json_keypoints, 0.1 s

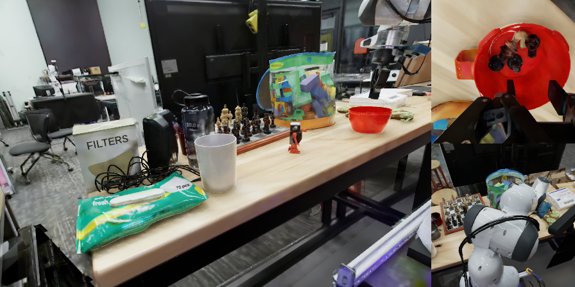R 348 -345 132, 9 15 -99, -57 82 7, 44. Camera -66 584 277, 82 -47 -31, -52 -85 -9
{"arm": {"points": [336.9, -362.1, 250.1, 365.8, -370.6, 129.7, 329.4, -318.5, 134.1]}}

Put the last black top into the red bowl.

{"arm": {"points": [337.8, -362.7, 248.1, 366.3, -371.9, 127.7, 330.2, -319.8, 131.9]}}
